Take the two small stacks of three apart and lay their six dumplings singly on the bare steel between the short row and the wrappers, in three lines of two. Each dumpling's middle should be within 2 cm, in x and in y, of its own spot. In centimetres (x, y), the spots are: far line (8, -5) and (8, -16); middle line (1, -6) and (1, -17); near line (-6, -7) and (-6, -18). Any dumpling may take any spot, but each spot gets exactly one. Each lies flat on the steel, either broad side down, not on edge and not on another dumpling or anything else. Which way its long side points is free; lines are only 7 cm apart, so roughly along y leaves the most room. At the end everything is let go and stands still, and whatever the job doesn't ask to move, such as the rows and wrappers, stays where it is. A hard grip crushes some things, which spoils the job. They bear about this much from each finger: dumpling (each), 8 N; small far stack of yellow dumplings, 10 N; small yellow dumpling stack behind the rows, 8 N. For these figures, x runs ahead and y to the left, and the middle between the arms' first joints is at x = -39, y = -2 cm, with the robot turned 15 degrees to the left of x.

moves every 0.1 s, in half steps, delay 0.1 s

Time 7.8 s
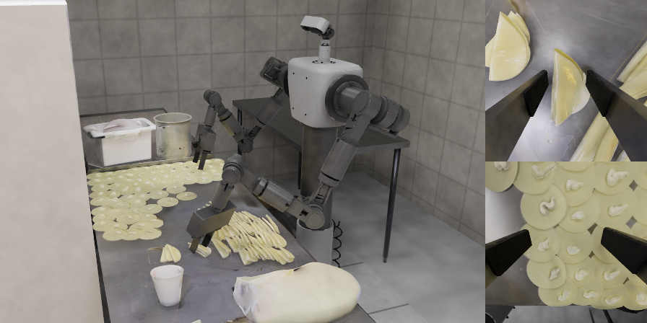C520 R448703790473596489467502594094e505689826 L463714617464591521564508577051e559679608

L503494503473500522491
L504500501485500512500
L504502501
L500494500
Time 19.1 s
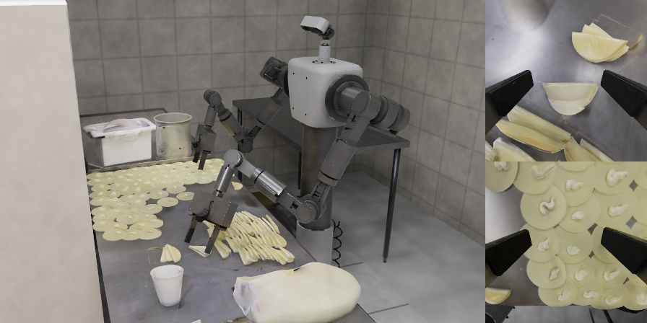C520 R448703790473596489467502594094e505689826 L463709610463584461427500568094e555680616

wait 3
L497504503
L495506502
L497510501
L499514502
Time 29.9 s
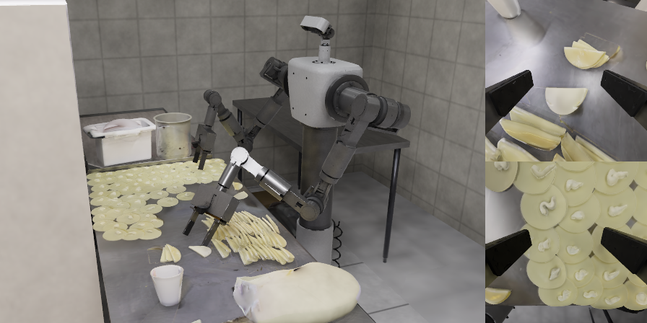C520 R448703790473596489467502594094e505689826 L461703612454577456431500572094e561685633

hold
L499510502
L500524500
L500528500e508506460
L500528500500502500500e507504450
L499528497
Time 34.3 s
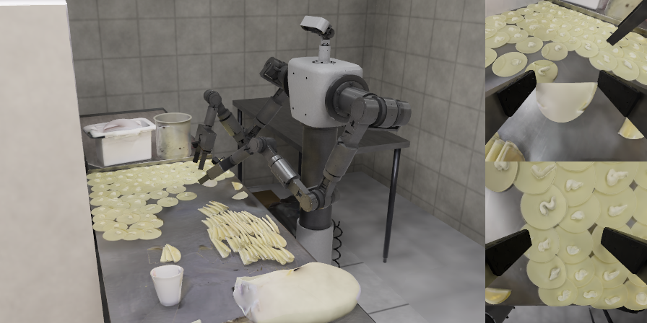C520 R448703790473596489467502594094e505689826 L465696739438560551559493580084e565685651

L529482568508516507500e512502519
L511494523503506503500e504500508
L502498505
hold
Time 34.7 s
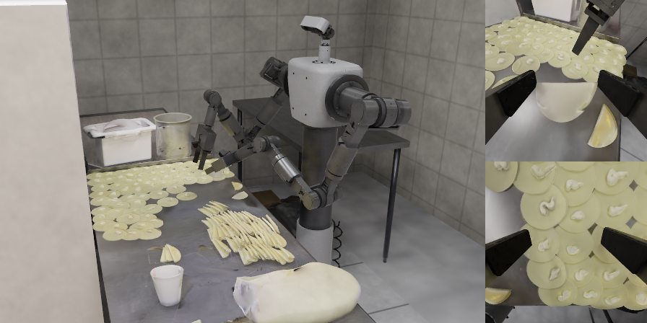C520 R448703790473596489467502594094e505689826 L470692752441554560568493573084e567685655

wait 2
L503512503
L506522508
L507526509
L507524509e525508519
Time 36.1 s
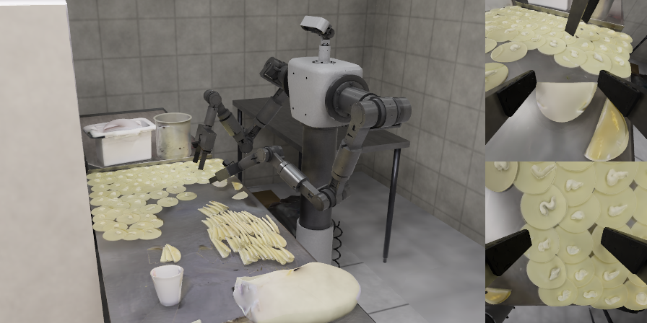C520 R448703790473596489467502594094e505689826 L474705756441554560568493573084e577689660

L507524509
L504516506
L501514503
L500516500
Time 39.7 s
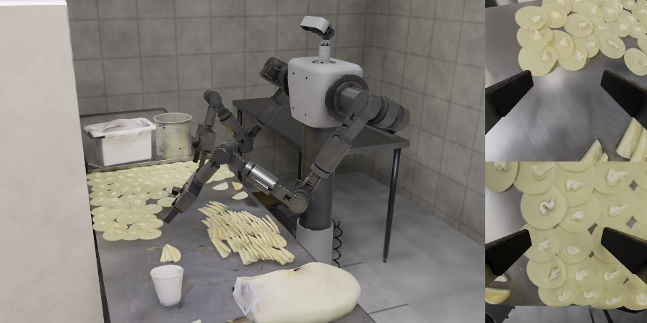C520 R448703790473596489467502594094e505689826 L434701650440578517508484598094e550676631

L521492295509444482500e480478472
L529494340507454486500e483480477
L528496385508464490500e489486483
L518496436505480493500e493490491
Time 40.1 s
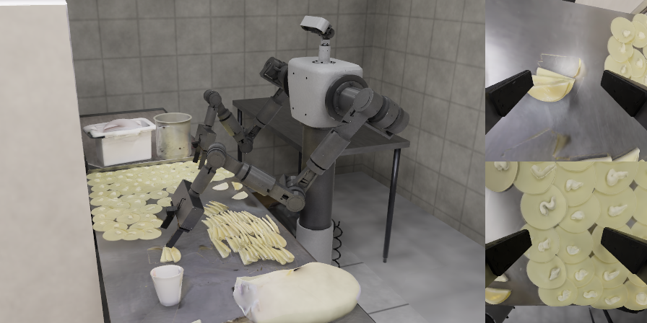C520 R448703790473596489467502594094e505689826 L438700609448585500468481593094e545671625

L506498477501494498500e497496497
hold
hold
hold
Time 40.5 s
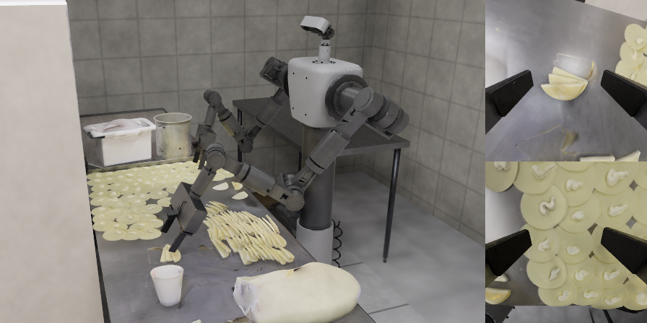C520 R448703790473596489467502594094e505689826 L440700604450587498462480590094e544670624

hold
L500506500
L500512500
L500514500e511508468
L500512500500498500500e513508458
L503512499
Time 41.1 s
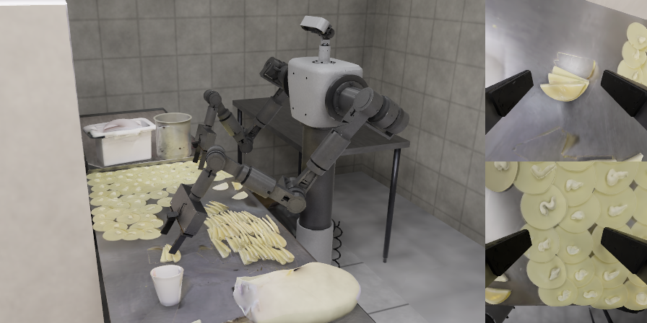C520 R448703790473596489467502594094e505689826 L440702604450587498461480590094e546671621

L503510499
L500508500
L500508500e508502467
L500508500e510502461
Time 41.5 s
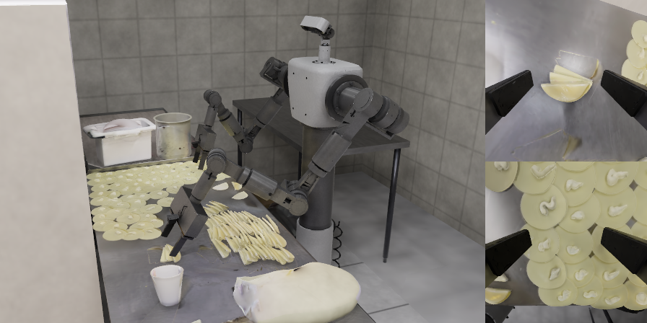C520 R448703790473596489467502594094e505689826 L440704604450586497461480590094e547672619

L501508498
L500506500
L500504500
L500504500e505500479
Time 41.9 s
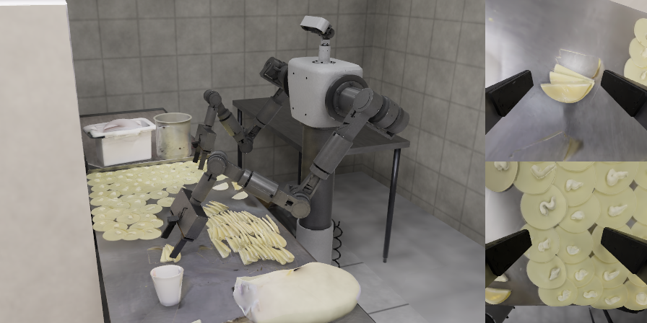C520 R448703790473596489467502594094e505689826 L440705603450587497461480590094e548673614

L500506500e507500475
L501506498
L501504498
L500504500
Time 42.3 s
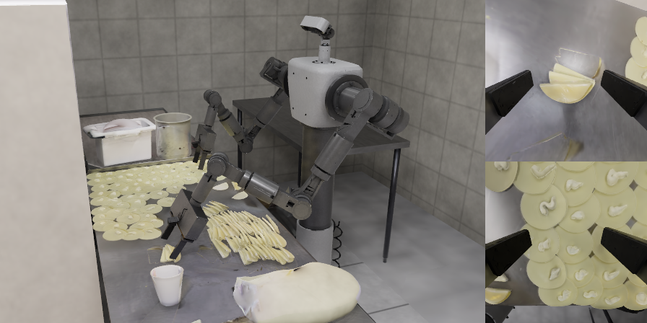C520 R448703790473596489467502594094e505689826 L440706604450586497461480590094e549673611

L500504500
L502506501e504500482
L500506500e505500480
L500506500
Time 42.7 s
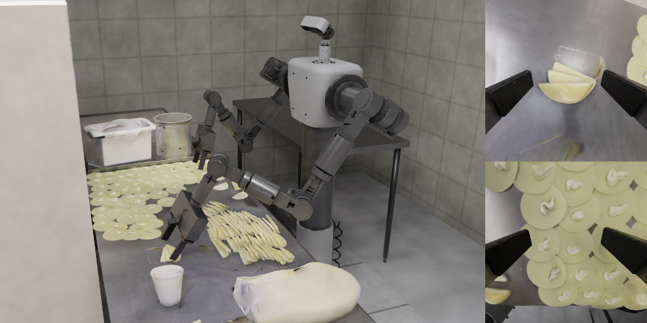C520 R448703790473596489467502594094e505689826 L440707604450587497461480590094e550673610

hold
hold
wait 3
L499512502
L499524502
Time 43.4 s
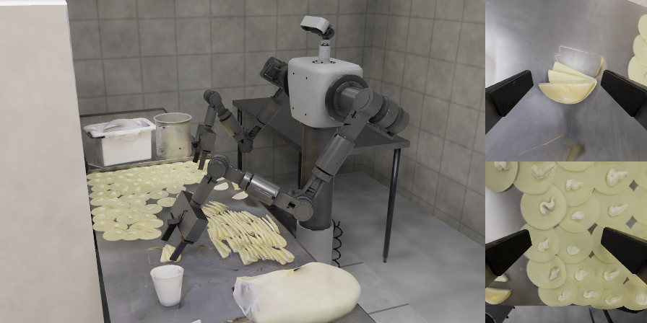C520 R448703790473596489467502594094e505689826 L440708604450586497461480590094e550673609

L501516503
L501508503
L499508502
L500506500500498500491
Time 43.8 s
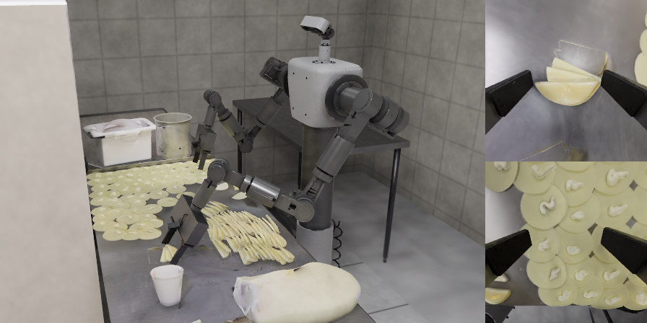C520 R448703790473596489467502594094e505689826 L440712604450587498461480590094e551674609

L500500500500498500491e501498490
Le500498487
hold
hold
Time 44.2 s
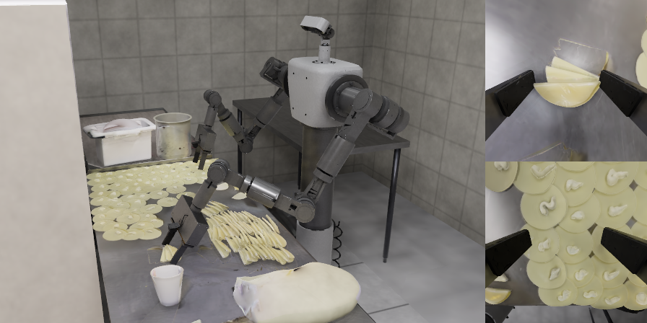C520 R448703790473596489467502594094e505689826 L440712605450587497460480590087e551674608

hold
L500494500
L500488500
L500464500
L500438500
L498430499
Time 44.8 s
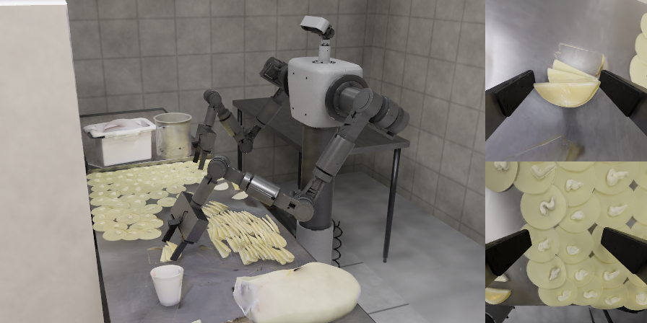C520 R448703790473596489467502594094e505689826 L440707604450587497460480590087e550672608

L498430499
L498430499
L498430499
L500460500
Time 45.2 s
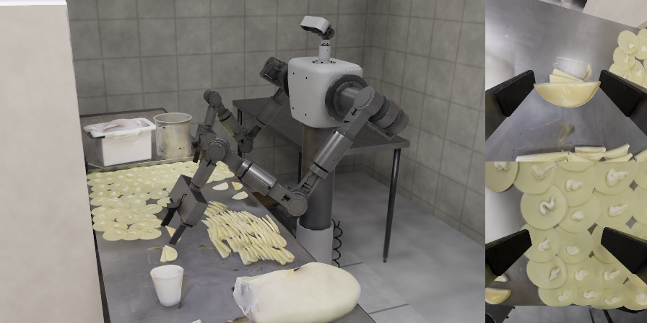C520 R448703790473596489467502594094e505689826 L440692604450587497460481590087e545667606

L500490500e498492487
Le502496488
hold
hold
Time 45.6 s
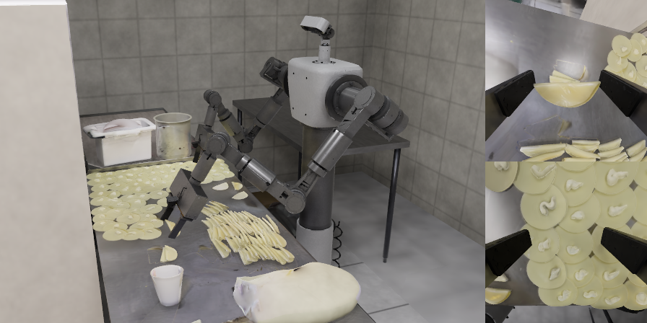C520 R448703790473596489467502594094e505689826 L440689604450587497460480590087e543665605

hold
L500504519500506500500e499502504
L500518572497518497500e498508523
L506534640493532495500e499516546
L516542701492546497500e502524566
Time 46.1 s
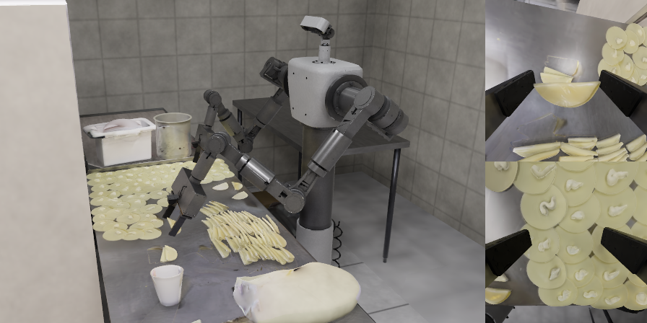C520 R448703790473596489467502594094e505689826 L440691615451587500469483593087e543666609

L532544745492556499500e506526580
L553538771494564500500e506524591
L573524778497566503500e510520599
L591508770498562506500e512516598
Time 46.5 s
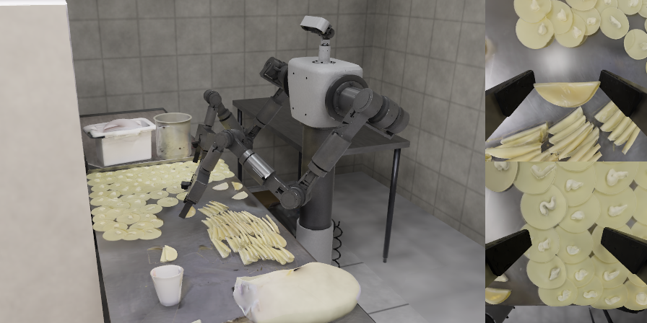C520 R448703790473596489467502594094e505689826 L449699668455588516511488599087e543671626

L599494747499558508500e513510594
L594484703499550508500e513506577
L578482651502536507500e511502559
L550486588502522505500e509502535
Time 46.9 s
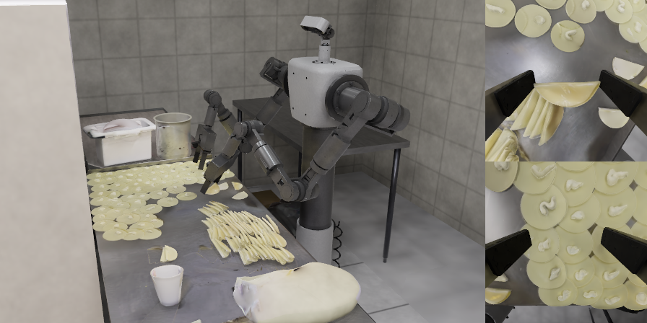C520 R448703790473596489467502594094e505689826 L468697717460585533550490586087e546673644

L519496530499508502500e504500512
L502500505
hold
hold
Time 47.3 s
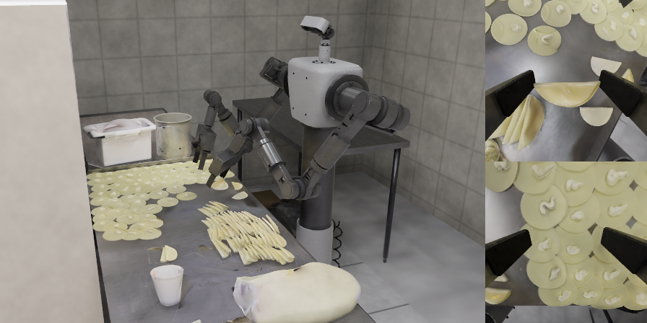C520 R448703790473596489467502594094e505689826 L473696724460584536556491583087e547673648

hold
L505512504
L507522509
L507526509
L506526508
L507526509
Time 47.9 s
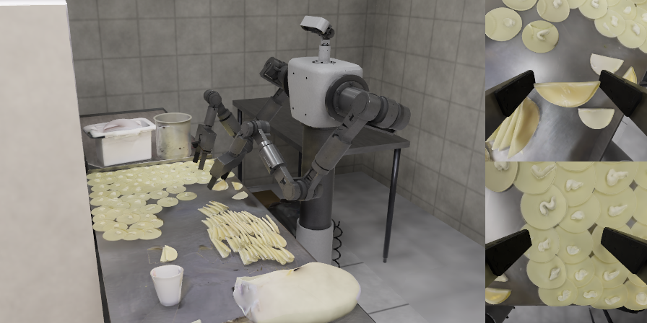C520 R448703790473596489467502594094e505689826 L474700726460584536556491583087e548674648

L506520508
L506520508
L506524508e523516514
L507526509e526518516
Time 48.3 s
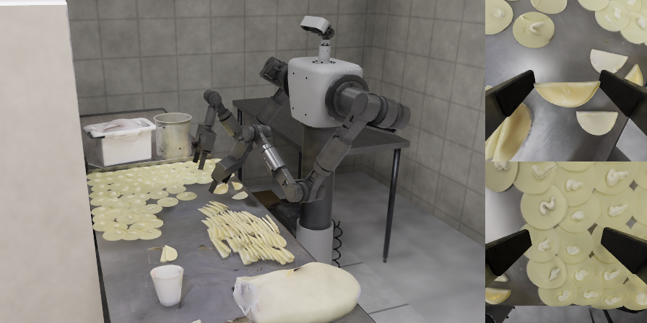C520 R448703790473596489467502594094e505689826 L475705728460585536556491583087e551676649

L509526510
L507524509
L506518508
L503516503e518510510
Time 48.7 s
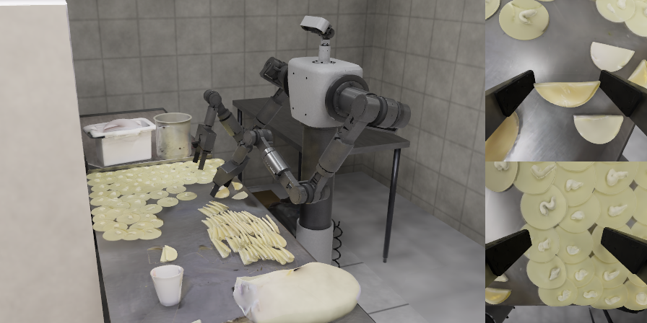C520 R448703790473596489467502594094e505689826 L476710730460585536555491583087e555679651

L500518500e519512511
L500514500
L502510501
L500506500500500500507
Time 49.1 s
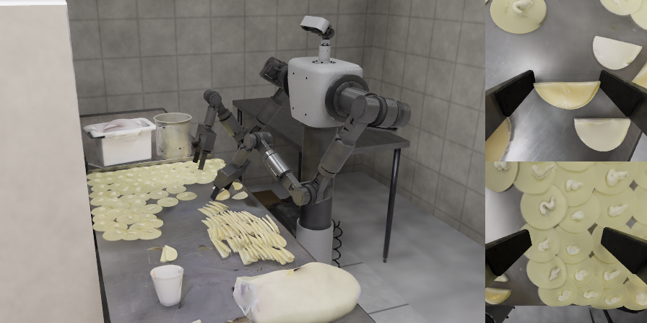C520 R448703790473596489467502594094e505689826 L476713730460585536555491583087e557680652

L500502500500500500507
hold
hold
hold
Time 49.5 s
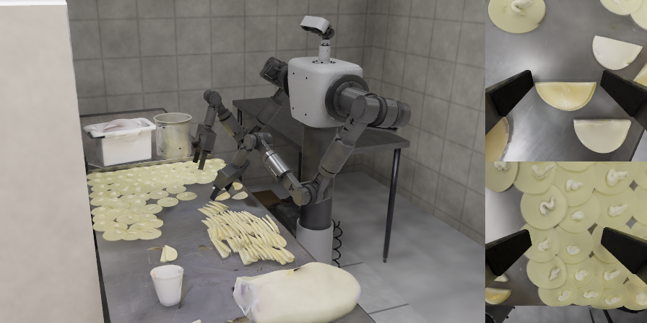C520 R448703790473596489467502594094e505689826 L477713730460584536555491583093e557680652

hold
L500488500
L500476500
L502446488
L501418473
L500450483
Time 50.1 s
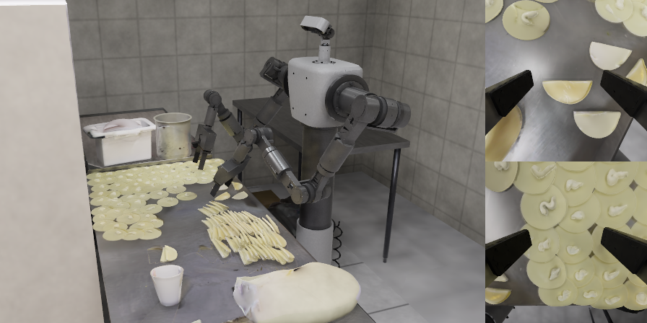C520 R448703790473596489467502594094e505689826 L477706728460585535555491583093e556679652

L499488496
hold
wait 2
L492500493e499500496
L469500468502492501500e497500490
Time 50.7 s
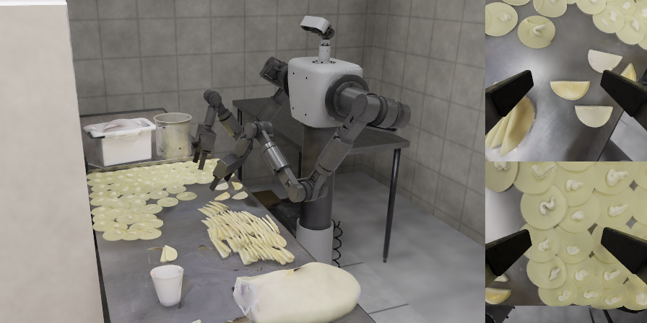C520 R448703790473596489467502594094e505689826 L476701726460584536555491583093e553677651

L443500433501484503500e498502482
L421500400499478504500e493500476
L406498369501472504500e491498471
L398496339501468503500e491498465
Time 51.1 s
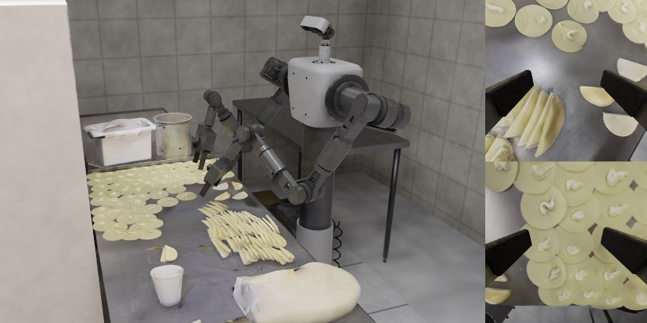C520 R448703790473596489467502594094e505689826 L463701710454584531544491589093e552677648

L400498314501464503500e489496464
L410496298501462504500e492496461
L427498287499462504500e492496461
L443498285499462504500e494494464
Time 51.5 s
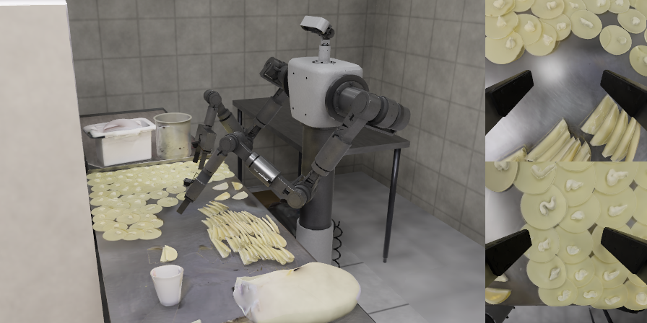C520 R448703790473596489467502594094e505689826 L443701669446582517519492598093e550677640

L461498291501464504500e494494468
L479500306501466503500e495494471
L492502330499470502500e494494475
L501502360499476502500e497496480
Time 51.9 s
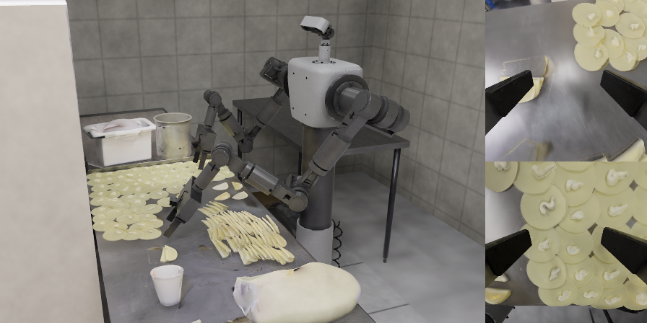C520 R448703790473596489467502594094e505689826 L436701626442581502493492599093e549675633

L504502398500482500500e496496486
L504500442500490500500e498498493
L501498479e501500498
hold
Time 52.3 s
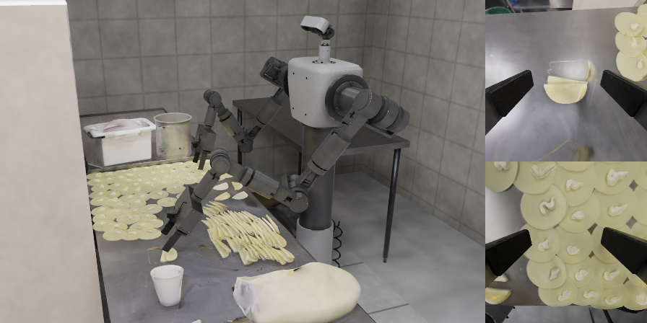C520 R448703790473596489467502594094e505689826 L436702607442581495482493598093e549675630

hold
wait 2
L500512500
L500524500
L500528500e520516462
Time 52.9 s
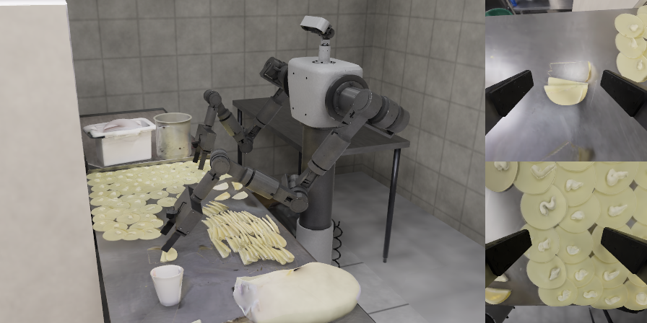C520 R448703790473596489467502594094e505689826 L436703607441581495482493598093e549675630

L500528500e521516448
L501530496
L501528496
L500522500e513508469
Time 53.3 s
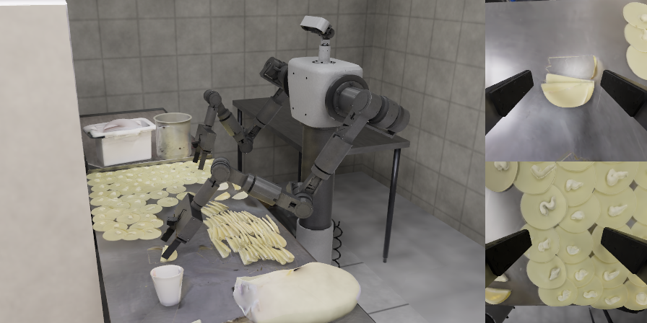C520 R448703790473596489467502594094e505689826 L436708606441581495482493598093e552677624

L500518500e514506460
L502514501
L502512501
L500506500500500500489
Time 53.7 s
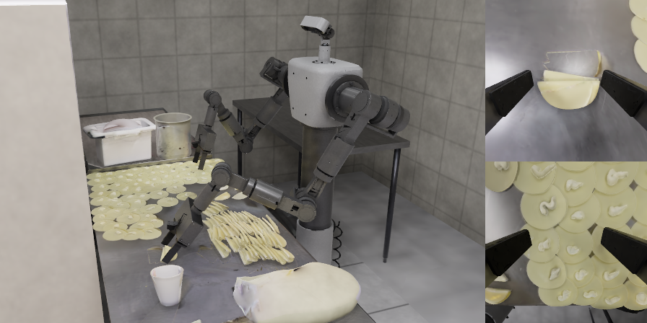C520 R448703790473596489467502594094e505689826 L436713606441581495482493598093e554678619

L500500500500500500489e504500482
Le503500484
hold
hold
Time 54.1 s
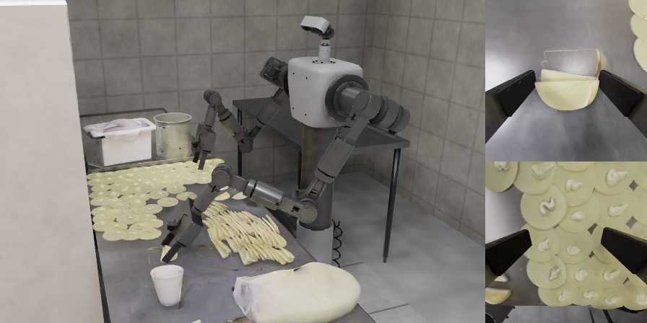C520 R448703790473596489467502594094e505689826 L436713607441581495482493598084e555679617

hold
L500494500
L500488500
L500472500
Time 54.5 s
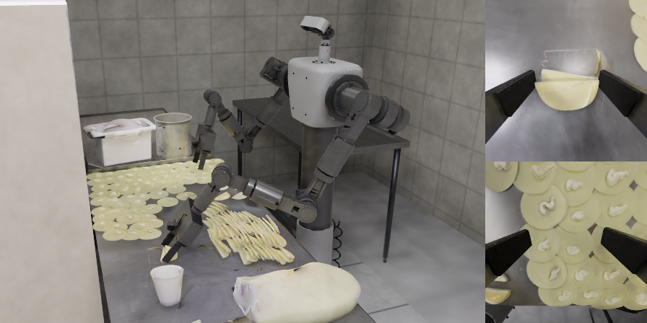C520 R448703790473596489467502594094e505689826 L436713607441581495482493598084e555679618

L500454500e489486471
L498448499e485482463
L500450500
L500470500
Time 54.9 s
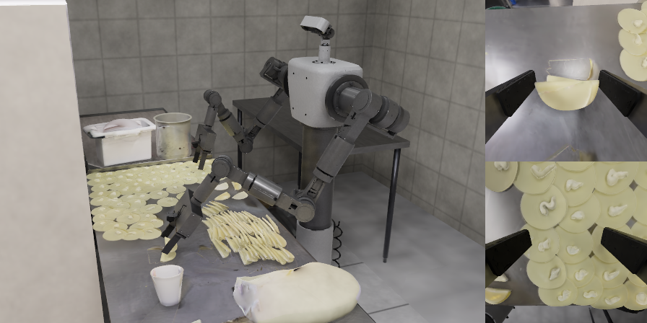C520 R448703790473596489467502594094e505689826 L436703607441581495482493598084e552676613

L498492499
hold
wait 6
L497502520500504500500e500500506
L492504576501512498500e493500519
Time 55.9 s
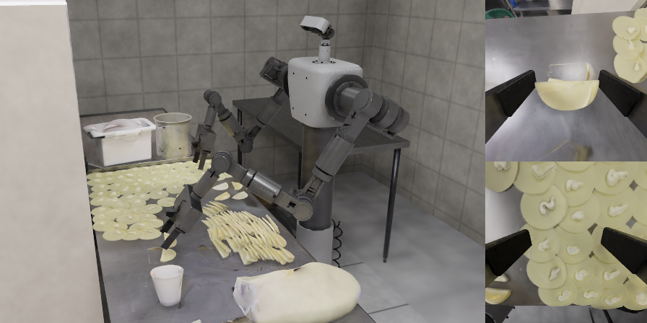C520 R448703790473596489467502594094e505689826 L436700607441581495482493598084e551674613

L487506644501524498500e486496533
L493506701503536499500e481494548
L506504742503544497500e476490562
L524498763501546496500e473484571
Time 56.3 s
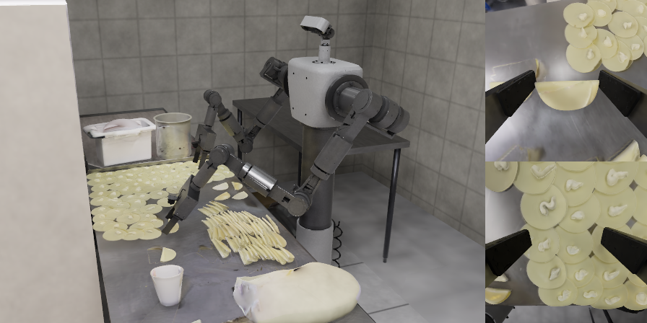C520 R448703790473596489467502594094e505689826 L434702642443582508504492600084e547673621

L542492765499548497500e473482575
L559488754498548499500e477480572
L569488724497542501500e483480566
L569488683497536501500e488482559
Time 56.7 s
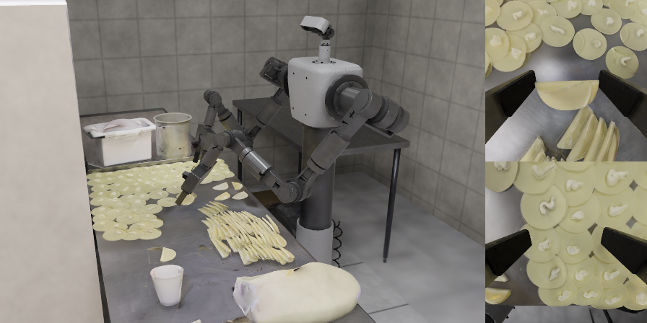C520 R448703790473596489467502594094e505689826 L444700696450583526537493592084e542669636

L558488635497528501500e490486545
L537492577499516502500e495490526
L515498529e499498508
L502500505
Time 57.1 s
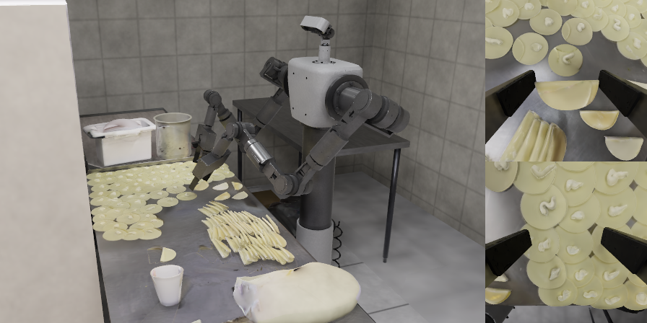C520 R448703790473596489467502594094e505689826 L455698721455582534553494585084e540667644

hold
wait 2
L503510503
L506522508
L507526509
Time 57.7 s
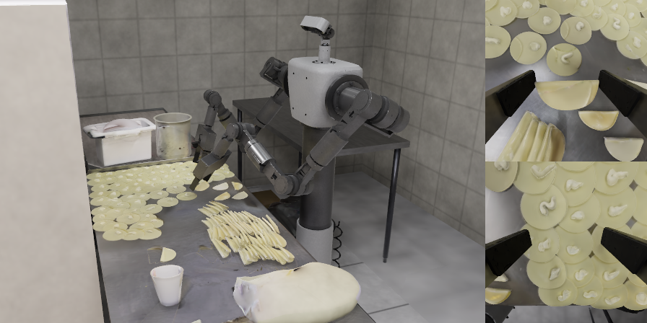C520 R448703790473596489467502594094e505689826 L455700722455582534553494585084e540667644

L507526509
L506520506
L506520506
L507524509
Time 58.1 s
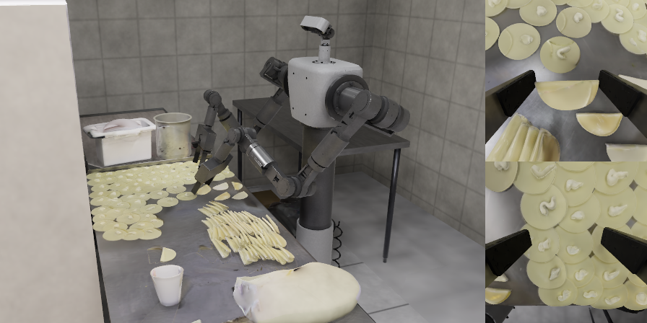C520 R448703790473596489467502594094e505689826 L457704724455582534553494585084e542669645

L507526509e519514519
L507526509e521514520
L507520509
L502516505
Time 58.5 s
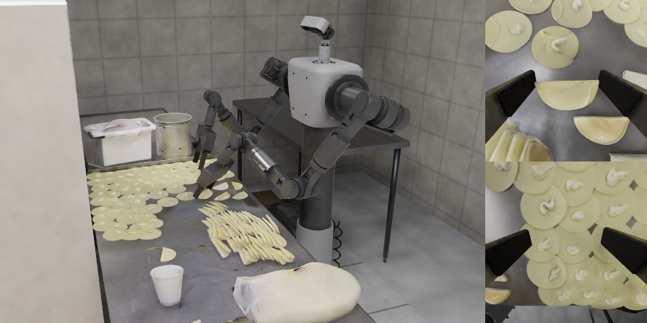C520 R448703790473596489467502594094e505689826 L458710725455583534553494585084e546672647

L499518502
L500514500
L500510500
L500504500500500500510e507504511
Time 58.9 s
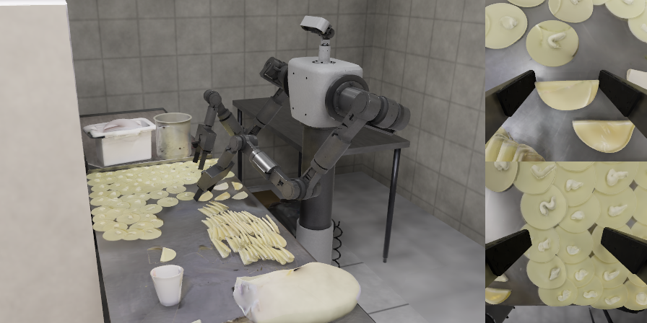C520 R448703790473596489467502594094e505689826 L458713726455582534553494585084e547673648

L500500500498500499510e507504511
hold
hold
hold
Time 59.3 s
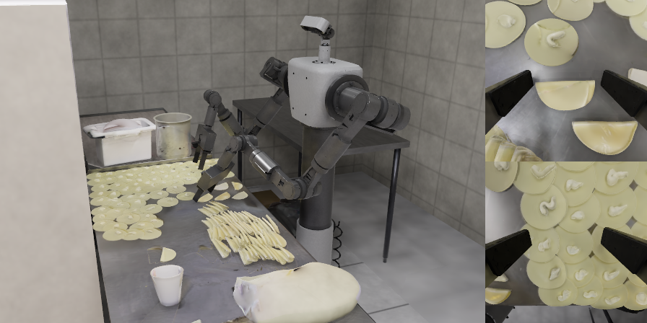C520 R448703790473596489467502594094e505689826 L458713726455583534553494585094e548673649

hold
L500488500
L500476500
L501446485
L502420471
L500450483
